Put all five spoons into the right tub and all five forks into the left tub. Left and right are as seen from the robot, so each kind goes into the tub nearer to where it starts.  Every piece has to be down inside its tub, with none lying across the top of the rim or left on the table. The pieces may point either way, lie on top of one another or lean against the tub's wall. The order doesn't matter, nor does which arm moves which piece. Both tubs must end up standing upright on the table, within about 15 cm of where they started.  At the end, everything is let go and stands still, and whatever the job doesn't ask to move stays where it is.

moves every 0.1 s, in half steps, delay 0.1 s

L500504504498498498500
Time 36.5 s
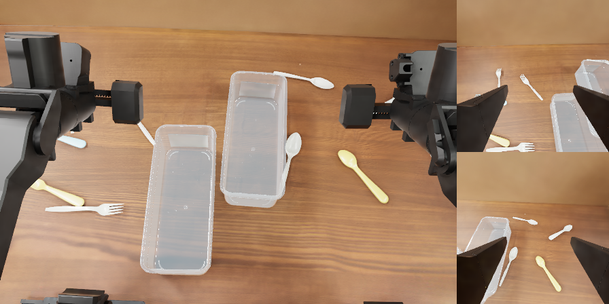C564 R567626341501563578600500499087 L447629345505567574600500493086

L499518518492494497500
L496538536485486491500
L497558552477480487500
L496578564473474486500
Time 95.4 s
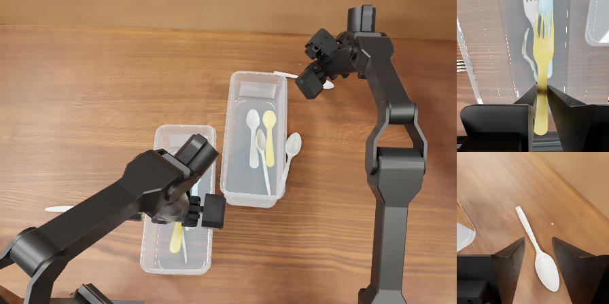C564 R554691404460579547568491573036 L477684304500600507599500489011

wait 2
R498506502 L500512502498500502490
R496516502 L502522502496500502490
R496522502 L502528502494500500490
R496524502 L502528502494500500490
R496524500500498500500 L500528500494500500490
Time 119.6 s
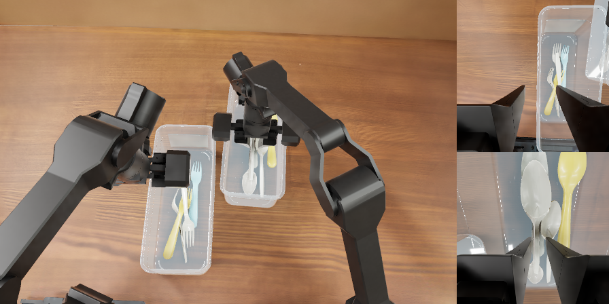C564 R518694350501600500600499491019 L462662318498597526600503498041

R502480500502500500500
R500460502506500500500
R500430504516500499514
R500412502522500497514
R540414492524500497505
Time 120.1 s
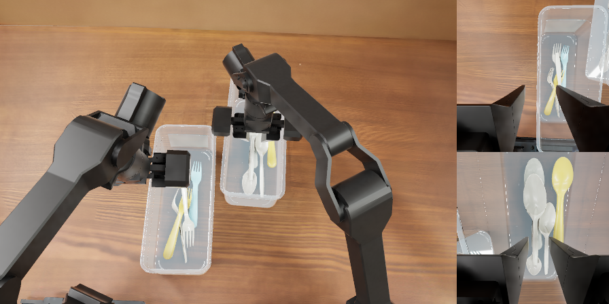C564 R518680350502599511600499491033 L462662318498597526600503498041

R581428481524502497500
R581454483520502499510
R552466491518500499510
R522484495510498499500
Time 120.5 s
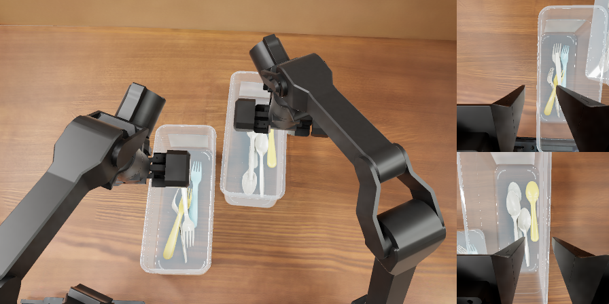C564 R531671347503597523600499490042 L462662318498597526600503498041

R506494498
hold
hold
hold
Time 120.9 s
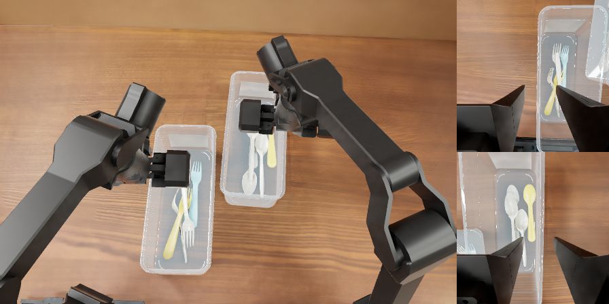C564 R532670347503597525600499491040 L462662318498597526600503498041

hold
hold
hold
hold
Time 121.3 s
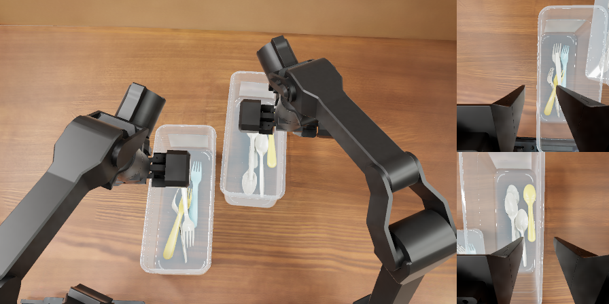C564 R532670347503597525600499491040 L462662318498597526600503498041

hold
hold
hold
hold
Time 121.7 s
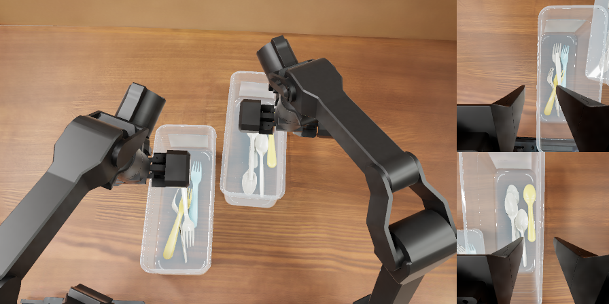C564 R532670347503597525600499491040 L462662318498597526600503498041

hold
hold
